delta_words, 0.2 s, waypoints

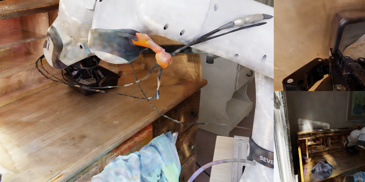R -139 493 1184, 21 90 38, -60 -19 78, 7. Camera 715, 0 40 91, 100 0 0

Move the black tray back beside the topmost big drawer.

R right 2 down 3 near 3 tipnear 1 close 4
